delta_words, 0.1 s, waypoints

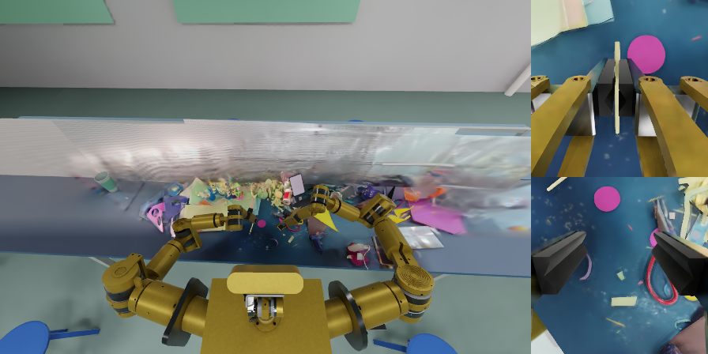R 69 1071 563, -35 88 31, 65 -1 76, 62. L -93 1147 610, 15 93 33, 94 -3 -35, 3. Camera 1211, -1 77 64, 100 2 0

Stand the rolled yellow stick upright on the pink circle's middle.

R left 4 down 1 near 2 tipaway 0 open 2 L right 5 up 2 near 3 tipaway 4 cw 1 tipright 2 close 3
